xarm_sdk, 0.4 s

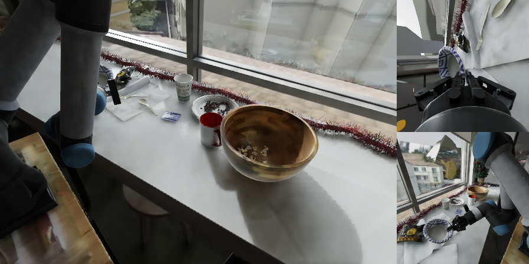R 367 303 114, 33 87 -37, -12 -36 -93, 11. Camera 137 -539 587, 52 53 -67, 73 -68 2
arm.set_servo_cartesian([367.2, 303.2, 114.0, -112.0, -0.9, -20.7])
arm.set_gripper_position(114)

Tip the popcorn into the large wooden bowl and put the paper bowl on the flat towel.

arm.set_servo_cartesian([326.3, 363.3, 79.3, -116.5, 0.0, -11.5])
arm.set_gripper_position(115)
